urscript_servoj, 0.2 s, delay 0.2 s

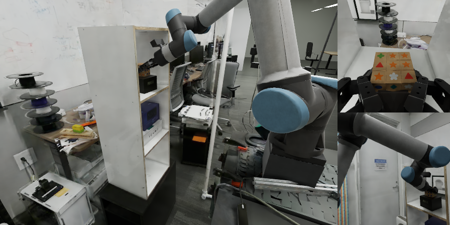R joints -212 -66 92 9 59 -200, 680 -111 107, 86 8 -50, 9 -100 -1, 56. Camera 162 617 269, 41 -81 -41, -89 -45 0
servoj([-3.6926, -1.1530, 1.6132, 0.1621, 1.0269, -3.4946])
rq_move(86)

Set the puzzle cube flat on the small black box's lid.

servoj([-3.6926, -1.1532, 1.6157, 0.1614, 1.0270, -3.4947])
rq_move(1)
